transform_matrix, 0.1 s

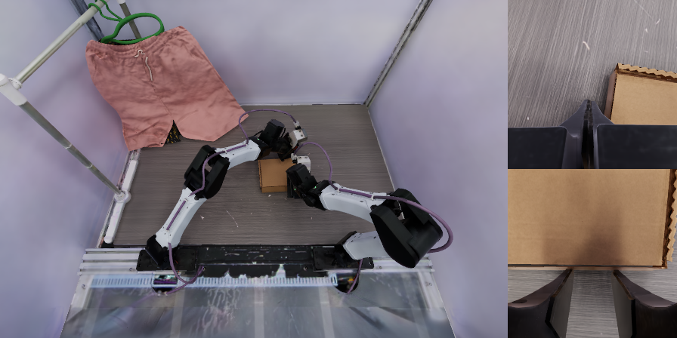R 262 -168 26, 63 4 -77, 7 -100 1, 35. L 426 -179 29, 19 -84 -51, -97 -23 0, 0. Camera -116 -7 855, 49 1 -87, -1 -100 -1
right matrix: 0.770 0.071 0.635 0.262 0.059 -0.997 0.041 -0.168 0.636 0.006 -0.772 0.026; gripper: 0.035
left matrix: 0.118 -0.974 0.192 0.426 -0.500 -0.225 -0.837 -0.179 0.858 0.003 -0.513 0.029; gripper: 0.000

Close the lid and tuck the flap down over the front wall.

right matrix: 0.732 0.062 0.678 0.263 0.053 -0.998 0.035 -0.168 0.679 0.011 -0.734 0.029; gripper: 0.036
left matrix: 0.118 -0.974 0.192 0.426 -0.499 -0.225 -0.837 -0.179 0.858 0.003 -0.513 0.029
